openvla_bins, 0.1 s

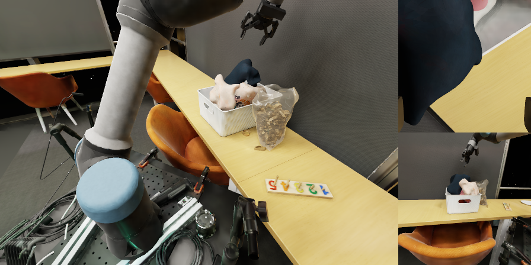R 238 -419 729, -23 49 84, -96 -24 -12, 85. Camera 536, -3 -79 -61

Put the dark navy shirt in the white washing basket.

128 128 128 128 128 128 255
